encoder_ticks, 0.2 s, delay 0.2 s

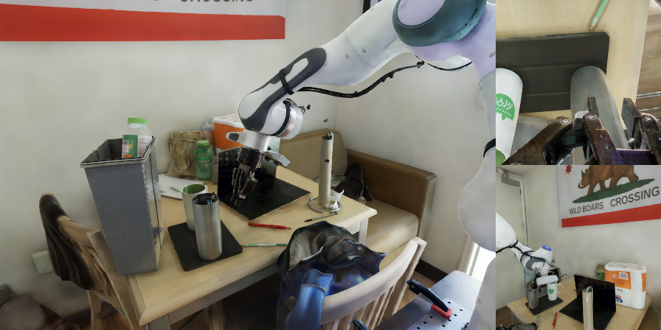R joints -28 32 37 -107 5 135 -81, 630 138 174, -3 40 -92, -98 15 10, 30. Camera -58 507 586, 80 -48 -36, -52 -85 -3
1731,2416,2468,826,2109,3584,1124,30

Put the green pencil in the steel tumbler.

1920,2413,2310,834,1933,3594,1447,30
